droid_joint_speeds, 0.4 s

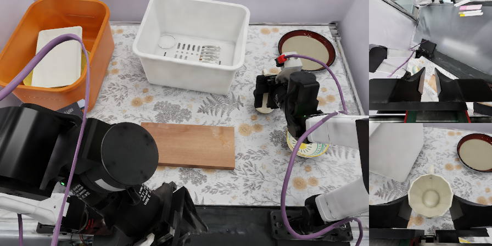R joints 11 88 29 34 0 1, 387 -230 80, 89 17 -42, 18 -98 0, 80. L joints -95 69 93 -63 24 62, -69 4 361, -46 -66 -59, -36 75 -56, 26. Camera -118 8 775, 48 2 -88, 3 -100 -1

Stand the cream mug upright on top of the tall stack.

[0.10, -0.93, -0.12, -0.87, -0.28, -0.11, 0.58, 0.00, 0.00, 0.00, 0.00, 0.00, 0.00, 0.72]
